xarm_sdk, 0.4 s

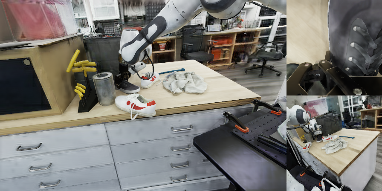R 744 378 26, 27 18 -94, -57 82 -1, 71. Camera -88 593 384, 81 -35 -47, -43 -90 -7
arm.set_servo_cartesian([743.9, 378.2, 25.6, -179.6, 19.2, -145.4])
arm.set_gripper_position(685)

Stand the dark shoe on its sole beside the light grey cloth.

arm.set_servo_cartesian([746.4, 379.4, 25.6, -180.0, 19.9, -146.1])
arm.set_gripper_position(295)
